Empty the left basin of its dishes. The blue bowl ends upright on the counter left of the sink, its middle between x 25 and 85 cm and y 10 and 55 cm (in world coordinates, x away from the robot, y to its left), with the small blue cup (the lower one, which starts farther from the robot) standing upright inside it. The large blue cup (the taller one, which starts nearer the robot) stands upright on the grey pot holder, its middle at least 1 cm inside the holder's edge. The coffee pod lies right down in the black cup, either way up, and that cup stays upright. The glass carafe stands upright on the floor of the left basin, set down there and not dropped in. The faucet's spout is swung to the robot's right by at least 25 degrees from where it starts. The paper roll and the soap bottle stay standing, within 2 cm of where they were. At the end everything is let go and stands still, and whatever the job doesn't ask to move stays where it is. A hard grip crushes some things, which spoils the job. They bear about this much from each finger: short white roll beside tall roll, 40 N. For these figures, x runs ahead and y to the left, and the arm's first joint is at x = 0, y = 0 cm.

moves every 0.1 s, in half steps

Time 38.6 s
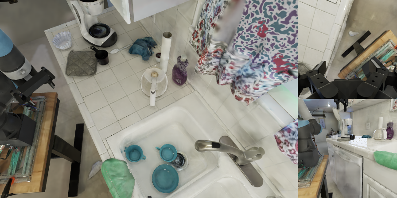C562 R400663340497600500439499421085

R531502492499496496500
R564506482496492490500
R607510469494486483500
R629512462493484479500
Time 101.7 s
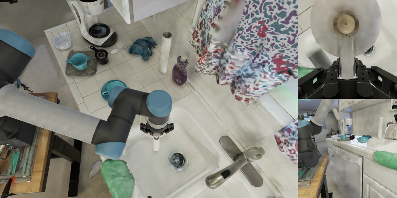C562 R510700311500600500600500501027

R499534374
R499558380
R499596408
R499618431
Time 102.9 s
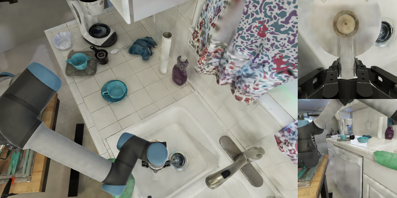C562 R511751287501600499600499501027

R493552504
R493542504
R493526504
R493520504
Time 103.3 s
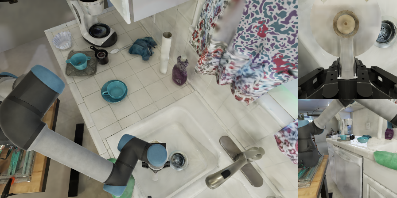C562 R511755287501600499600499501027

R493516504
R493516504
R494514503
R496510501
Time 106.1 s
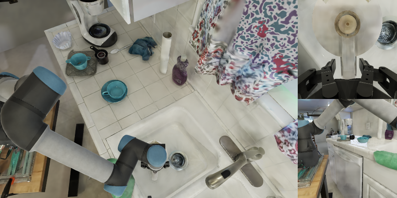C562 R510757288499600500600501501054

R496396501500500500537
R493374501499500499525
R482358504499500499512
R473360504
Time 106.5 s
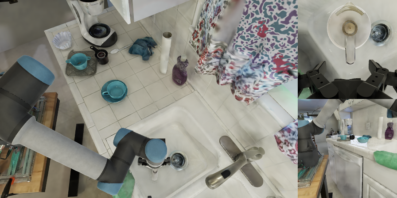C562 R507736289499600500600501501085

R472384506
R477410503
R487452501
R494476500
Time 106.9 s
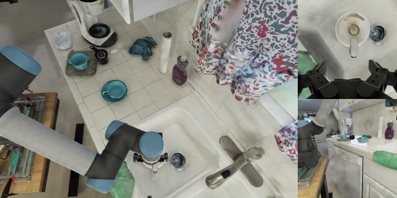C562 R504722289499600500600501501085

R499494499
R499496499
R499496499
hold
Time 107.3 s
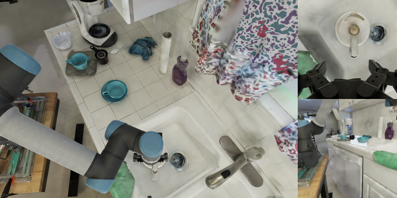C562 R504722289499600500600501501085

hold
hold
hold
hold
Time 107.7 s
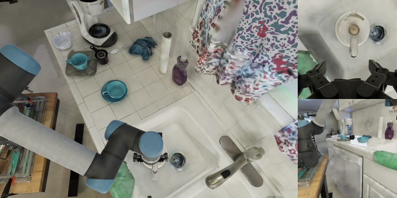C562 R504722289500600500600500501085

hold
hold
hold
hold
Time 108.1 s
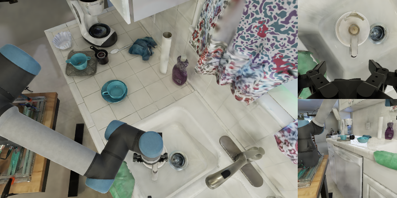C562 R504722289500600500600500501085

hold
hold
hold
hold
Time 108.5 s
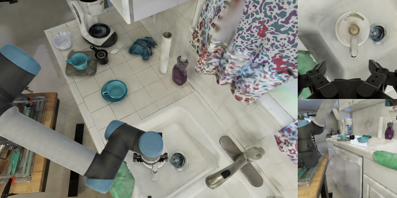C562 R504722289500600500600500501085

done
